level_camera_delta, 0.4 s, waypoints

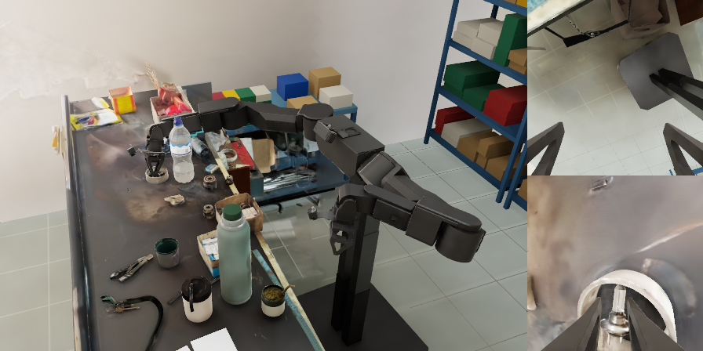R -443 1129 1665, -6 88 -47, -40 41 82, 25. L 223 1030 1152, -13 99 1, 10 0 99, 99. Base. Camera 1156, 0 56 83, 100 0 0

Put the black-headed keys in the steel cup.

R503487498501500497501 L500500500 B500500500
